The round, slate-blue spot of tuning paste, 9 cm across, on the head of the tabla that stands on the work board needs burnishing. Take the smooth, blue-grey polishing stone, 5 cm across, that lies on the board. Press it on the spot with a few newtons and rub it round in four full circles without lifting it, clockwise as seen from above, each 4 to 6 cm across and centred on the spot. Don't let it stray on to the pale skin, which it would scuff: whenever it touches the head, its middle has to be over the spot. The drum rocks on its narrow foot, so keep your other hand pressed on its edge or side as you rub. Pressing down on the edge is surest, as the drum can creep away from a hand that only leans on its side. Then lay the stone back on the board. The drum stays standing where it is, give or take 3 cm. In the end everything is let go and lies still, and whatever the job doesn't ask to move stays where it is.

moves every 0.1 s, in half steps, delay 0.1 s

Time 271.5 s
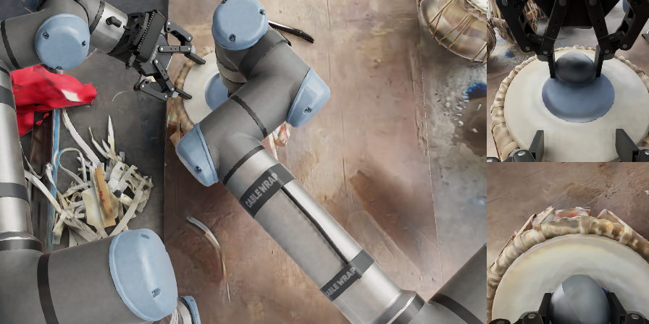C575 R498766354502600504466505406055 L477765362575562477466506406070

R464500473
R457500482
R452500488
R453500494
R454500506
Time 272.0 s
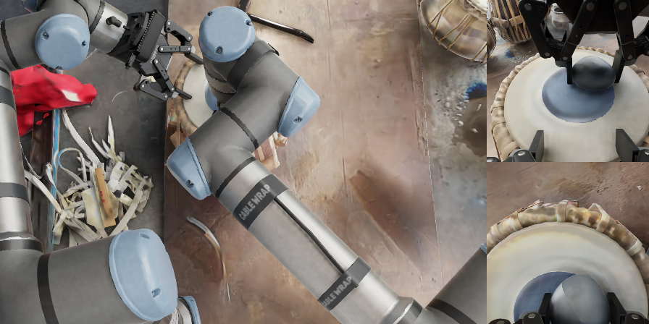C575 R493766350501600504466505406055 L477765362575562477466506406070

R458500516
R459500526
R464500529
R472498534
R483498539
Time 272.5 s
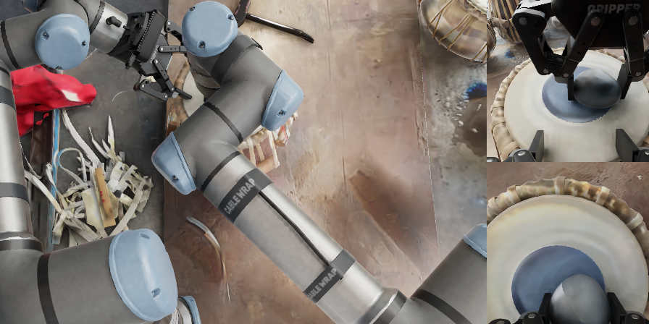C575 R487766353501600504466505406055 L477765362575562477466506406070

R492498544
R498498543
R507496539
R517496536
R527496535
